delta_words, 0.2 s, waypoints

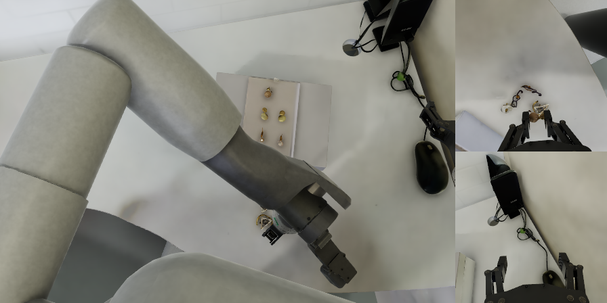R 368 692 241, 16 57 81, 98 1 -21, 72. L 100 858 74, 0 100 -1, -72 -1 -70, 21. Camera 917, 0 97 25, 100 0 0

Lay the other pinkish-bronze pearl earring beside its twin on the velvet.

R open 1 L up 27 away 27 tipaway 1 cw 16 close 4
